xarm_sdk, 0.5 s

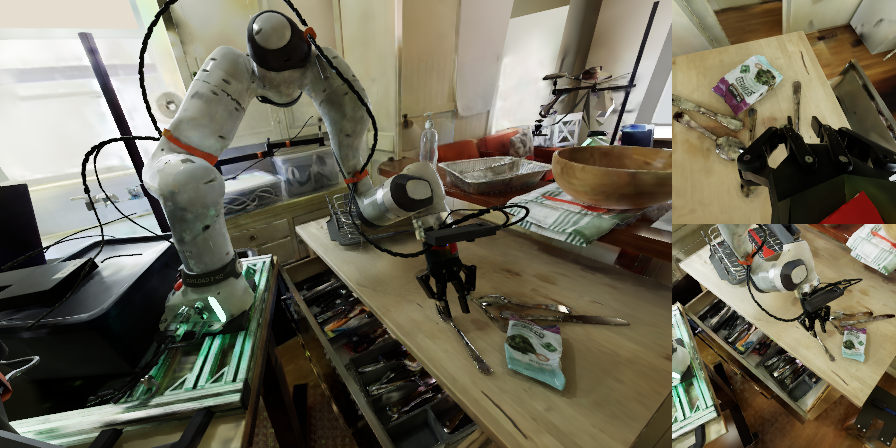R 545 -148 56, 4 -59 -81, -100 -7 0, 36. Camera 277 -549 500, 6 90 -43, 99 -11 -11
arm.set_servo_cartesian([545.4, -148.4, 55.9, 179.8, -36.3, -85.7])
arm.set_gripper_position(362)

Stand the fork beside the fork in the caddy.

arm.set_servo_cartesian([555.1, -157.1, 26.4, 179.9, -35.9, -85.9])
arm.set_gripper_position(349)
